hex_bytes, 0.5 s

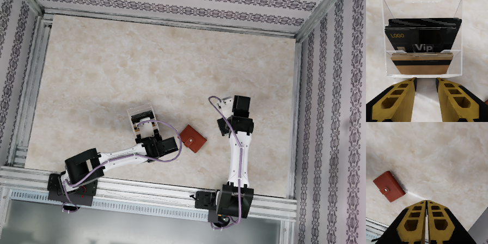R 172 1323 235, -8 97 22, 95 0 32, 0. L -149 1421 207, -17 83 54, 96 0 30, 34. Camera 1451, 0 98 18, 100 0 0

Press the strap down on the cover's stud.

800800800800800800FFF7FE7F8804800800800A30
